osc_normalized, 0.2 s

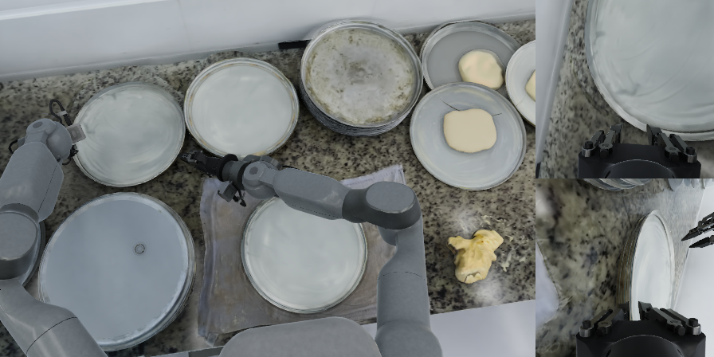R 629 168 51, 50 71 -50, 28 41 87, 15. L 717 476 75, 46 15 -87, -83 -27 -49, 37. Camera 110 -14 1284, 32 -4 -95, -13 -99 0

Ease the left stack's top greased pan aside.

[0.025, 0.039, -0.002, 0.000, 0.000, 0.000, 0.65, 0.000, 0.000, 0.000, 0.000, 0.000, 0.000, 0.59]
